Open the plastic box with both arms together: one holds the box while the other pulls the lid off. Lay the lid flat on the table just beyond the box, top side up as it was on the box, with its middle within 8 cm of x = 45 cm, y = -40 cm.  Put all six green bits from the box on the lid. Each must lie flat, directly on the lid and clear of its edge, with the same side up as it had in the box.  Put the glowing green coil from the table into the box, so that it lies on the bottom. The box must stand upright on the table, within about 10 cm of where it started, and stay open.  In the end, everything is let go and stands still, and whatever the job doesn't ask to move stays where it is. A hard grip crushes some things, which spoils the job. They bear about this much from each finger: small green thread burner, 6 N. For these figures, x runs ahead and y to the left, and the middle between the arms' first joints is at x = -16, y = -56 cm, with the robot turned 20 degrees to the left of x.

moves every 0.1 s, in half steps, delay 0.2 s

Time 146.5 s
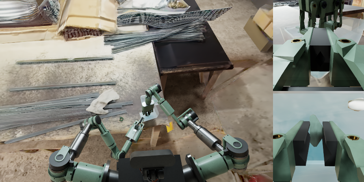C558 R515832399501600499595500531014e570769352 L505814383545512588589499454000e424760355

R498474500 L500494498
R498472500 L500484500
R500472500 L498480500
R500484500 L498486500
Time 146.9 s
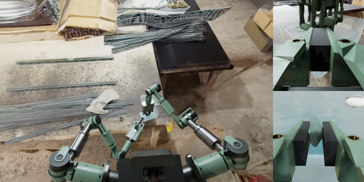C558 R515828398501600499595499531014e570768353 L505814383546513588589499454000e424759355

R498484504 L498490498500500500540
R498478506 L496488494500500500540
R498476508 L494488492500500500536
R498480506 L494490492500500500516
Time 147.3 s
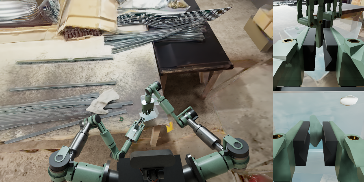C558 R515824399501600499595499531014e569767354 L504811382546513588589499454018e423758356

R498482504 L496490494500500500505
R498484504 L498492494
R500488504 L498494496
R498482506 L495490490
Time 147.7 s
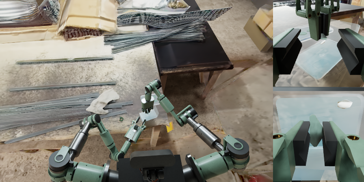C558 R514819400501600499595499531014e568764355 L504809380546514588589500454042e423757356

R498476508 L491486483
R498474508 L489486481
R498474508 L489486481
R498476506 L491486483
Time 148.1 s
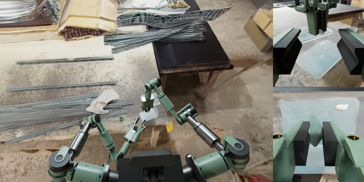C558 R514815401501600499595499531014e568761357 L502807378546513588589499454042e423757356

R498486504 L494494492
R498496502
hold
hold
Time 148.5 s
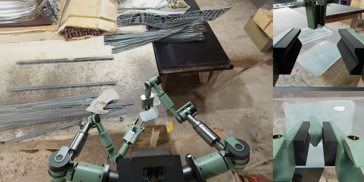C558 R513812402501600499595499531014e567758358 L501805375546513588589499454042e423757356

hold
R500500502500498500500e502500500
R501502514502492504500e506502502
R500504530504486508500e510502505
R503504542503482510500e514500507
R505504552507478510500e515500509
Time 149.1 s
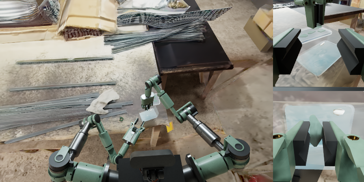C558 R513811405499600500593501536014e567758359 L501805375546513588589499454042e423757356

R506506562509474511500e519500509
R510506567511472513500e521500511
R516504571513472513500e523502511
R520502573513472511500e523498511
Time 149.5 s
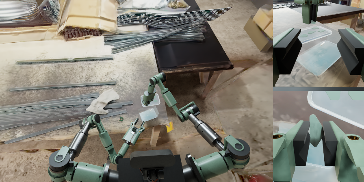C558 R514812417490599505584506553014e571758361 L501805375546513588589499454042e423757356

R520502571513474509500e521498511
R522500567516476507500e519500509
R522500559516478505500e520502507
R519500549512482505500e518500507
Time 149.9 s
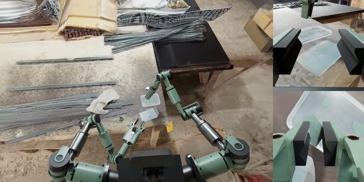C558 R518812432481597512570505571014e576758363 L501805375546513588589499454042e423757356

R516500537510488503500e512498505
R511500521506494500500e508500502
R504502506e502498502
hold
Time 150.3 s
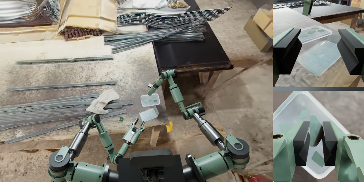C558 R522813441477596518561500579014e579759364 L501805375546513588589499454042e423757356

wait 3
R502512502
R502524502
R500526500500502500500
R500528500
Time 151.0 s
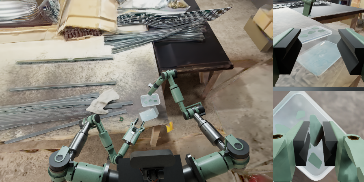C558 R522814443476595519561499580014e579759364 L501805375546513588589499454042e423757356

R502524500
R502522500500502500500
R500526500
R500528500500502500500
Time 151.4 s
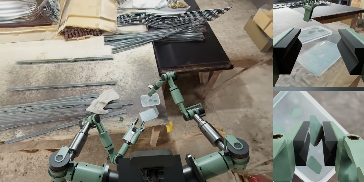C558 R522819443476595519562500579014e580761363 L501805375546513588589499454042e423757356

R502528500
R502524500500502500500
R500516500
R500512500
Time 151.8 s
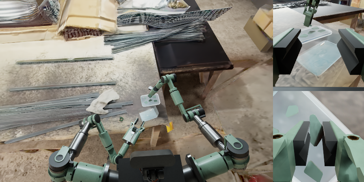C558 R522825443476595519563500578014e580763362 L501805375546513588589499454042e423757356

R500510500
R500508500
R500504500500500500514
R500502500498500500510
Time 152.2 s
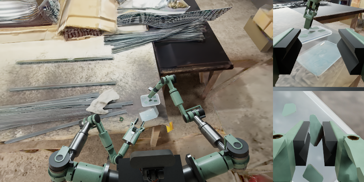C558 R522827443477595519563500578014e580764361 L501805375546513588589499454042e423757356

R500500500498500500507
Re492502496
Re492504494
hold
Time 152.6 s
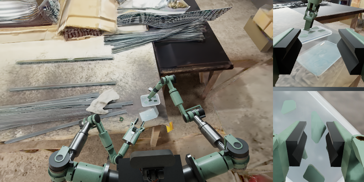C558 R523829443477596518563500578023e580763361 L501805375546513588589499454042e423757356

R500490500
R500478500
R500474500500500500513
R500472500500500500513
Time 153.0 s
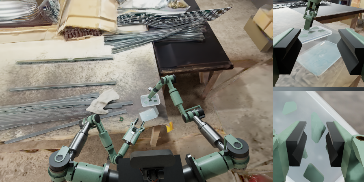C558 R522827443477596518563500578023e579763361 L501805375546513588589499454042e423757356

R500472500500500500510
R500472500
R500478502
R500478502502502500515
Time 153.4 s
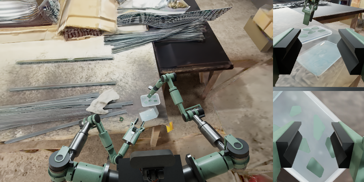C558 R522821442477596518563500578034e579762362 L501805375546513588589499454042e423757356

R502474500500502500515
R502472500500500500510
R500472502
R500478502
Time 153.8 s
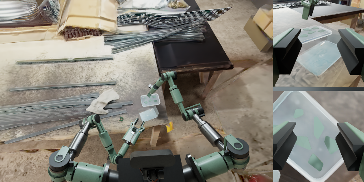C558 R522816442477595519563500578047e578760363 L501805375546513588589499454042e423757356

R500490500
hold
hold
hold
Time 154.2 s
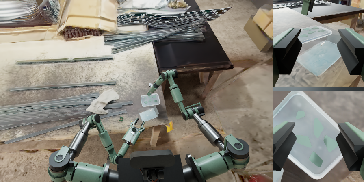C558 R522812442477595519563500578047e578759364 L501805375546513588589499454042e423757356

hold
hold
hold
hold
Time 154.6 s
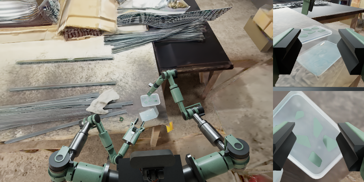C558 R522812443477595519563500577047e578759364 L501805375546513588589499454042e423757356

R506498498e504502500
R522492493498500502500e514512499
R543486485498502504500e528524494
R564484476e543538489
R578482465498502504500e553544485
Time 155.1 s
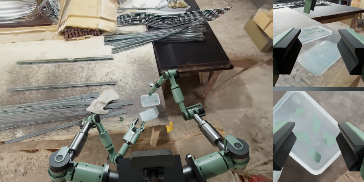C558 R525811441476595519563501577047e580761363 L501805375546513588589499454042e423757356

R589482453e559548480
R596484444e562550476
R594486438502500498500e562546474
R586488435e558542473
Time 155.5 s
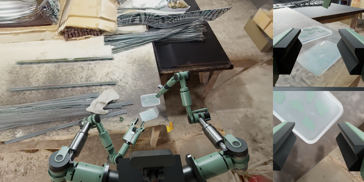C558 R543806433474595518564503577047e591770360 L501805375546513588589499454042e423757356

R574492438500498496500e549532477
R559496452500498494500e537522482
R534498472e523514489
R513500489e508506494
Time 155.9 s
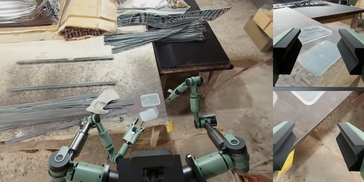C558 R560803420476595519563501577047e602778355 L501805375546513588589499454042e423757356

hold
hold
hold
hold
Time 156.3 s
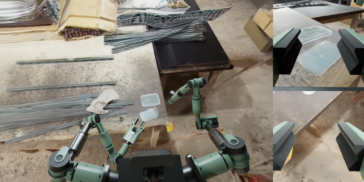C558 R563803417477595519563500578047e605779354 L501805375546513588589499454042e423757356

L500498502500498500500e502500500
L497492512498492498500e500500500
L494486526496486496500e498500500
L492480540496482494500e496498500
L485476551494476492500e496498502
L476474559491470489500e494500500
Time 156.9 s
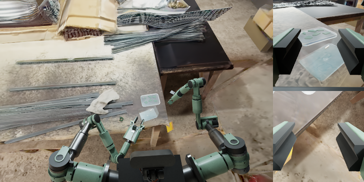C558 R563803417477595519563500578047e605779354 L500802379540514591592497461042e422758356

L468474562487466487500e492500500
L458476566485462485500e492500500
L450480565481458485500e490502499
L440486558477456485500e488504499
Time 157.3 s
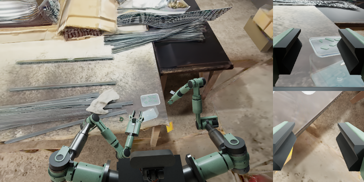C558 R563803417477595519563500578047e605779354 L494797392519519596598486484042e421757356

L435494552473456482500e486504499
L431504542467456480500e484506499
L430514530463456480500e484508497
L431522518461458478500e484510497
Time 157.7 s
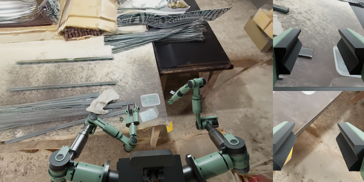C558 R563803417477595519563500578047e605779354 L481794405490536593594474520042e418758356

L436526504459460475500e482510495
L444530493455462475500e484512495
L453534479454466473500e484512493
L466534468454470471500e484514493
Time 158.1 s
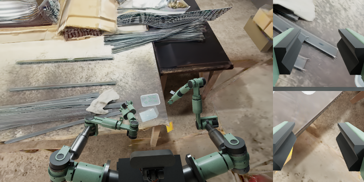C558 R563803417477595519563500578047e605779354 L466799408473565571577470556042e414760355

L474530462456474471500e486516493
L485526457456478471500e487516491
L495520456458480471500e489514491
L503512456462484472500e491514491
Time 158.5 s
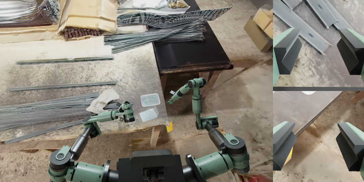C558 R563803417477595519563500578047e605779354 L459805401477589539556480580042e411763354

L505506458466488472500e491514491
L508502462470490474500e491514491
L510500469475492478500e494510494
L508498474481494483500e496508494
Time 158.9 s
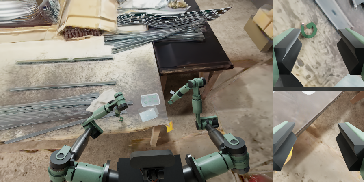C558 R563803417477595519563500578047e605779354 L459807392495599510544493590042e408766352

L507496480485496487500e498506496
L505496488492498494500e500502498
L502500496e500502498
hold
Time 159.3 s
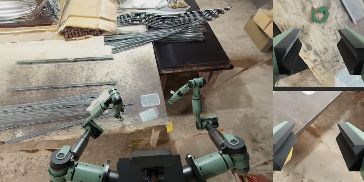C558 R563803417477595519563500578047e605779354 L460807388506600497539500592042e407768351

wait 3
L504542502498494498500e493518486
L502624508498482498500e481552455
L494640506500482500500e479556447
L492572498498492502500e490528473
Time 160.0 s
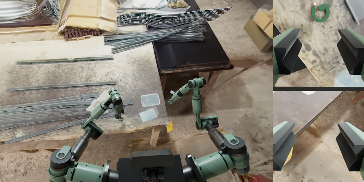C558 R563803417477595519563500578047e605779354 L462815388508600497536500593042e407770349

L498514498
hold
hold
hold
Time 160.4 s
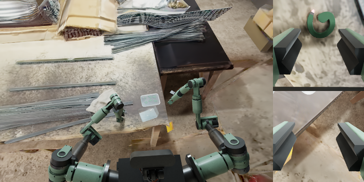C558 R563803417477595519563500578047e605779354 L461828389507600496530501595042e404776343

L500504500
L498506502
L498506502
L500506500
L500506500
L500504502
